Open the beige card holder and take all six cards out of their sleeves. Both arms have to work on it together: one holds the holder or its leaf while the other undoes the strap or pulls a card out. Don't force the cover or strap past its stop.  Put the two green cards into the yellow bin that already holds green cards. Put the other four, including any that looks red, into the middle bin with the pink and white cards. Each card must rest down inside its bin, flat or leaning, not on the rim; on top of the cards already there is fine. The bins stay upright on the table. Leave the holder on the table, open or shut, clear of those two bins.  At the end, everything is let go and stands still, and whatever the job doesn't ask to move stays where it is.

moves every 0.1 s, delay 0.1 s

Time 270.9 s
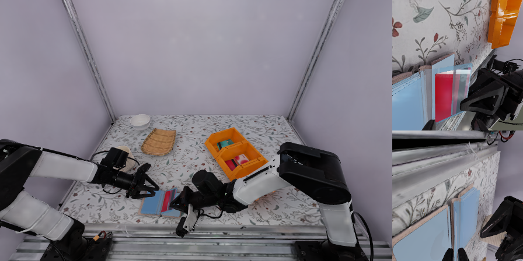C540 R468658326412548509453412505003 L454652337589545493545411504031

R501486502503498524500 L504495494504502488493
R502487501502498521500 L505501495503501492500
R501484501502499519500 L507503497501501495500
R501481501502499518500 L507504497501501497500
R502483500503499515500 L506504495
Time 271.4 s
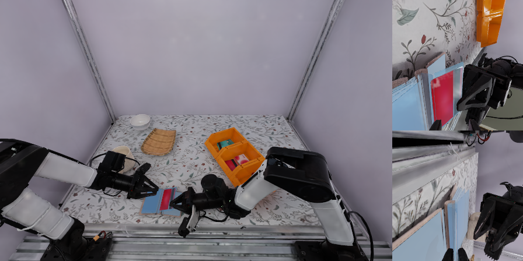C540 R468657327405530508471405504003 L455652337593537495537407501024

R504484500503499518500 L504503494
R506485500503498522500 L502503494
R506487501503499519500 L500503494
R506487500502499515500 L500503493
R505481500502500511500 L500504493
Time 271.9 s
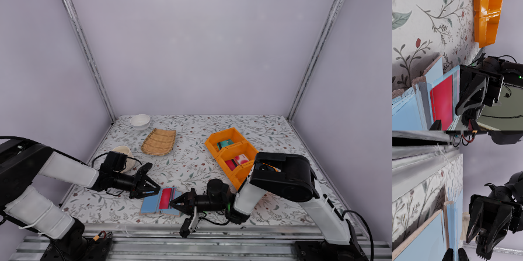C540 R468658327402516507484401503003 L457652338593536495536407499024

R504479500502500509500 L500504493
R504485500502500507500 L500503494
R505488500502500505500 L500502496
R504490500502500505500
R503490501502500504500
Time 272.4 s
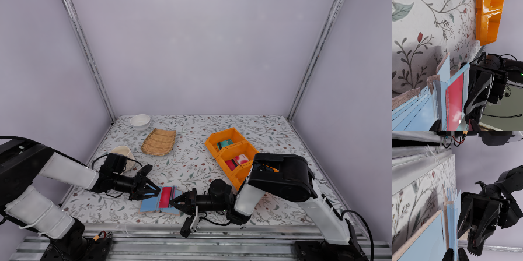C540 R469655326401511507489401502003 L457652336593536494536407500024

R501491501502500504500
R499491501502500503500
R499492501501500503500 L499502499
R499492501 L499502499
R498492501 L499502499
R499493501 L499502499
R499493501 L499502499
R499493501 L499502499
R499493501 L499502499
R499493501 L499502499
R499493501 L499502499
R499494501 L499502499
R499494501 L499502500
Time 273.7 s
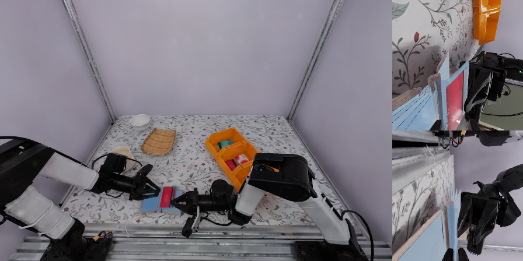C540 R469654326401510506490401502003 L457652336593535493535406500024

R499494501 L499502500
R499494501 L499502500
R499494501
R499494501
R499494501 L503504500
R499494501 L507508500
R499494500 L510510499
R499494501 L512511500
R499492501502501503500 L512510501
R498491501502501503500 L512509503
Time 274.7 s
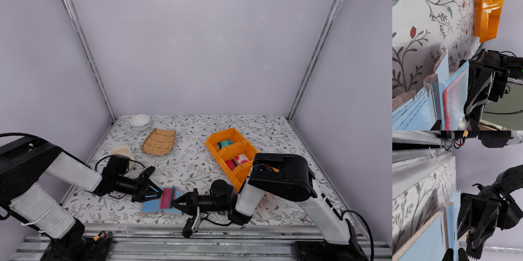C540 R469655326401512505488401503003 L460654334593534491535406500023

R498490502503501503500 L508507504
R497488501503501504500 L506504504
R497487501503500505500 L503502504
R497487500503500505500 L502502503
R497487499503499505500 L502502502501499500494
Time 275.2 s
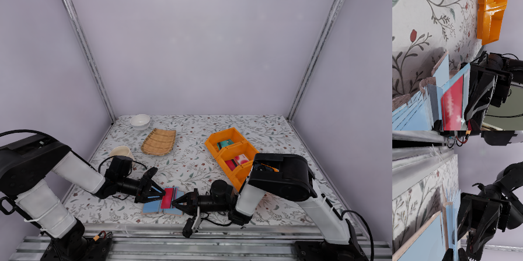C540 R470656327401513507487401504003 L462655335593535493536407501023

R497487499503499505500 L502502502501500500494
R497488499503499505500 L502501502501500500488
R497487498503499505500 L502499502501500499490
R497487498503499505500 L502498501501500499491
R497488499502499504500 L503496500501501498494
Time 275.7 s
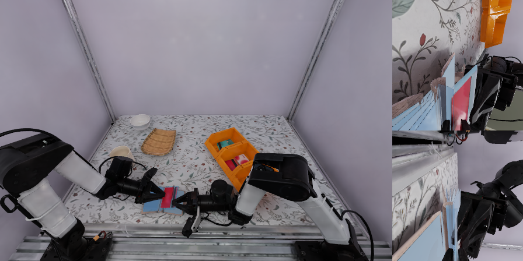C540 R470656327401513508488401503003 L461657336593537495537407502005

R498489500502499504500 L503495499501502498495
R498490500502499504500 L503495498
R498490499502499504500 L502496498
R498490499502499504500 L502496498
R498490499502499504500 L502496498500502498504
R498490499502499504500 L500496498
R498490499502499504500 L497496498
R498490499502499504500 L494497498
R498490499502499504500 L490497498
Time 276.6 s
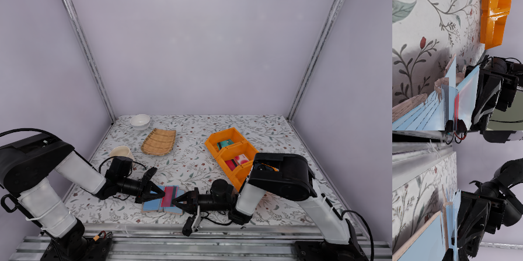C540 R470656328401512508488401503003 L461657336593537495537407501003

R498491499502499503500 L489497498
R499491499501499503500 L488497497
R500493499 L490499497
R501494499 L492501497
R502495499 L493502498499500501516
